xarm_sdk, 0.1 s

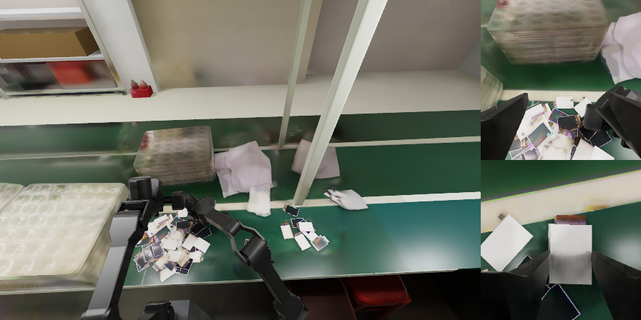R 385 85 35, 42 -7 -91, -20 -98 -1, 39. L 352 232 280, 76 4 -65, 3 -100 -2, 86. Camera -62 -54 881, 70 -1 -71, -4 -100 -2
right.set_servo_cartesian([384.9, 84.7, 34.6, -179.1, -25.0, -11.9])
right.set_gripper_position(388)
left.set_servo_cartesian([352.3, 231.7, 279.7, -178.1, -49.4, 0.5])
left.set_gripper_position(850)

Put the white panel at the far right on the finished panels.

right.set_servo_cartesian([390.3, 87.6, 28.6, -179.0, -25.0, -11.8])
right.set_gripper_position(322)
